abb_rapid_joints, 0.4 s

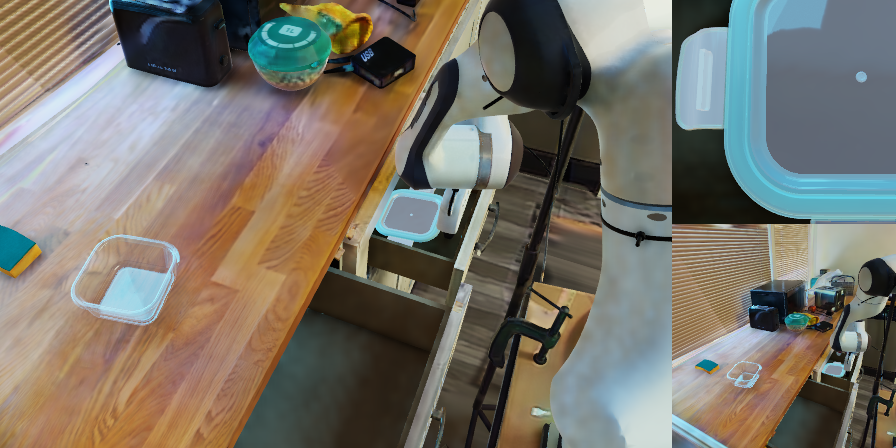R joints -44 27 -12 -134 18 163 -24, 257 -435 46, -1 -1 -100, -4 -100 1, 48. Camera 207 363 928, 22 -62 -75, -94 -34 0
MoveAbsJ [-44.3,27.4,-12.0,-134.2,18.5,162.7,-24.4], vmax, fine, tool0;
g_MoveTo 48.0;

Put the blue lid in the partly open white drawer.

MoveAbsJ [-46.0,28.9,-10.4,-133.1,20.4,162.8,-26.1], vmax, fine, tool0;
g_MoveTo 37.7;
